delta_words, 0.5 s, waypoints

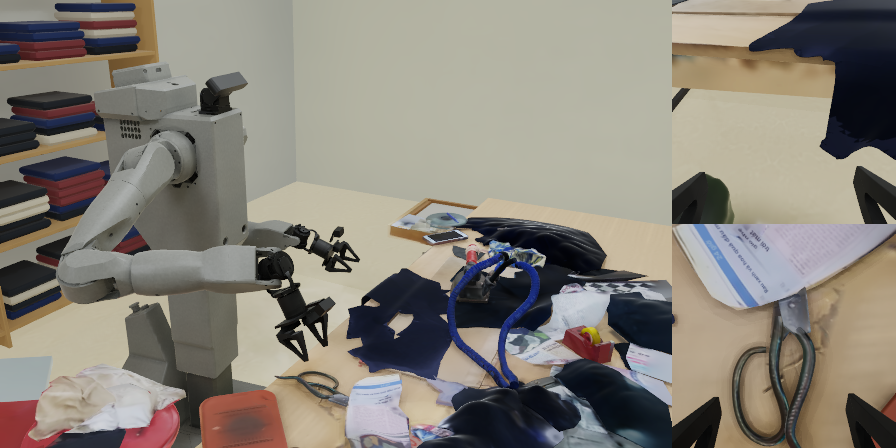R -51 772 1268, 43 86 -27, -56 2 -83, 76. L 57 874 1988, 88 36 -31, -34 2 -94, 89. Base. Camera 881, 0 34 94, 100 0 0

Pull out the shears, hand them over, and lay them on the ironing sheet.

R right 8 down 56 near 7 tipnear 1 close 5 L right 0 B500500500
